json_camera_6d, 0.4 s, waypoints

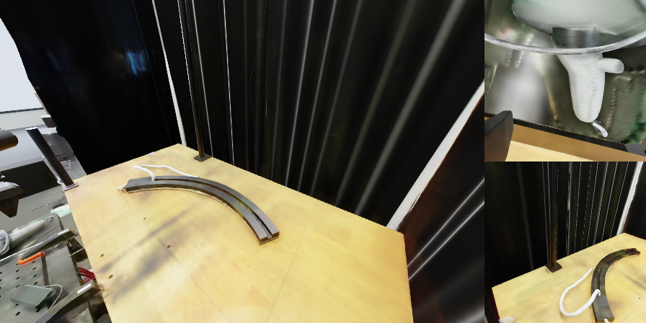R -655 131 429, -1 91 41, -92 -17 35, 74. Camera 421, -2 -87 -49
{"arm": {"position": [-0.655, 0.131, 0.429], "rotation": [-0.389, 0.369, -0.844, -0.921, -0.169, 0.350], "gripper": 0.074}}

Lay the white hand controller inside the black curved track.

{"arm": {"position": [-0.657, 0.206, 0.485], "rotation": [-0.385, 0.454, -0.804, -0.923, -0.170, 0.346], "gripper": 0.064}}
